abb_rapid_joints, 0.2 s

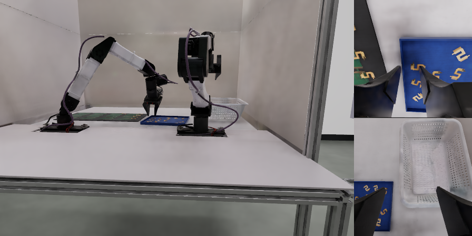R joints -11 34 47 -38 -6 -2, 233 -332 236, 90 -7 -43, -8 -100 0, 94. L joints -56 122 94 -48 -20 -48, 272 -39 33, 40 1 -91, -9 -99 -5, 37. Camera -890 -273 226, 98 8 -18, 8 -100 0
T_ROB_R: MoveAbsJ [-10.7,34.0,47.2,-38.2,-5.5,-2.2], vmax, fine, tool0;
T_ROB_R: g_MoveTo 94.2;
T_ROB_L: MoveAbsJ [-56.3,121.6,93.6,-48.3,-19.9,-47.9], vmax, fine, tool0;
T_ROB_L: g_MoveTo 37.2;

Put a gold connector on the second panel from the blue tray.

T_ROB_R: g_MoveTo 94.0;
T_ROB_L: MoveAbsJ [-57.6,121.5,95.0,-48.4,-19.5,-49.3], vmax, fine, tool0;
T_ROB_L: g_MoveTo 36.4;
